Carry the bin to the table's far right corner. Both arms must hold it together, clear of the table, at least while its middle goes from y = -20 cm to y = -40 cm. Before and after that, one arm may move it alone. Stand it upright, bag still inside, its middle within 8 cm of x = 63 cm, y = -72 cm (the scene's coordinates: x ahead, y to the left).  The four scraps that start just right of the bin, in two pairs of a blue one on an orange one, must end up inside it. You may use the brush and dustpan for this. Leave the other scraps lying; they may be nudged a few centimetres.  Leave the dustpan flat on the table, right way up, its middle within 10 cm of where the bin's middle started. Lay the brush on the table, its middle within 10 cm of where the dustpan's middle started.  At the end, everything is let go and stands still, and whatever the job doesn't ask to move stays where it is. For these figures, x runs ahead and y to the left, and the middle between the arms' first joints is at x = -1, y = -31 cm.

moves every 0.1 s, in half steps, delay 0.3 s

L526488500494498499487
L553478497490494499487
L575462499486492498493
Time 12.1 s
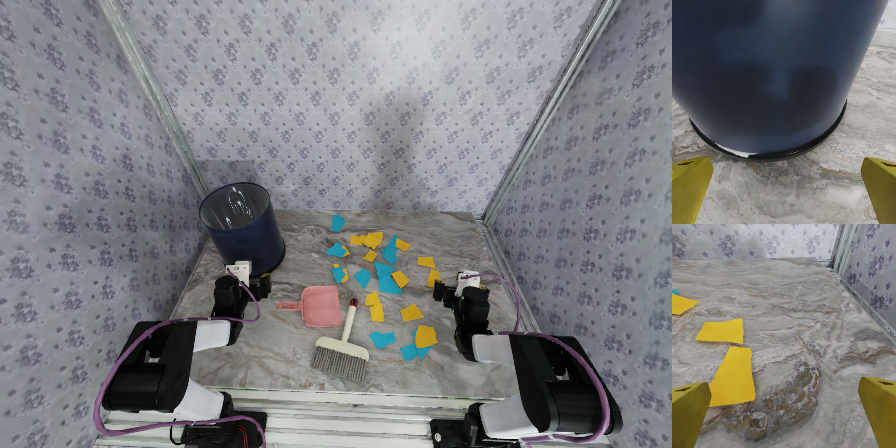C547 R594690360524539589597493477093 L426691369497544590600500503093

L578442507488486496500
L564446507488480496500
L559466500482478497500
L559480496478478499500
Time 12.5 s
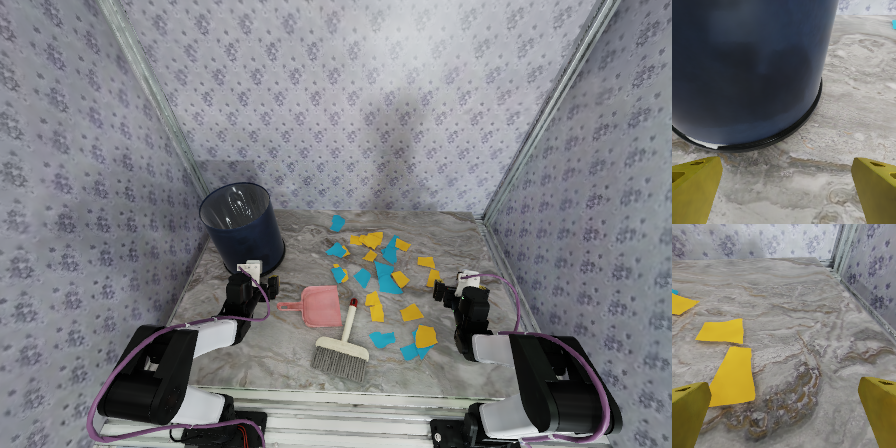C547 R594690360524539589597493477093 L437690368499549587600500501081

L559482498478478499500
L562494505478478499500
L562510505476476501500
L562518505473478502500
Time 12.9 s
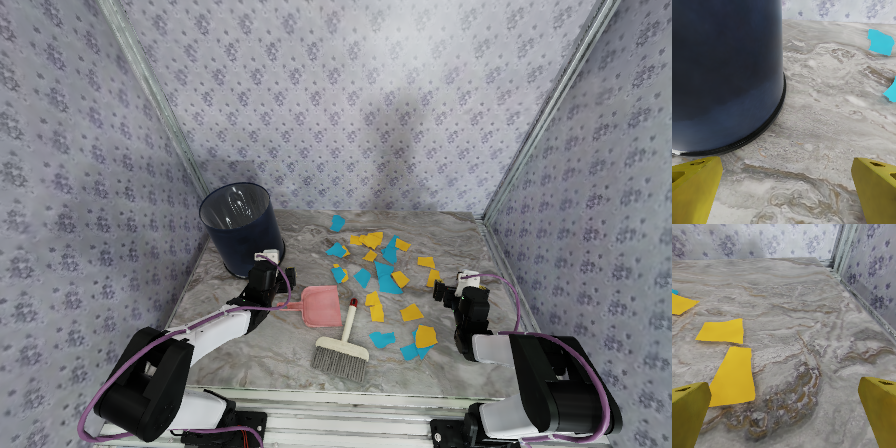C547 R594690360524539589597493477093 L452682370497555583600497505081

L561520509475478503500
L561522513478478501500
L559526512480480501500
L561532511479480503500
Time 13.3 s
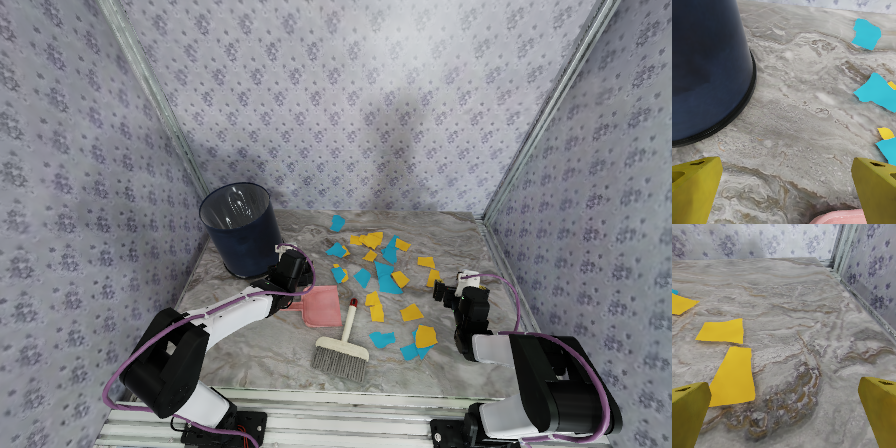C547 R594690360524539589597493477093 L466683373494564576599497511081

L561532513479482503500
L561530515479482503500
L559530512479482503500
L553530510481484505500
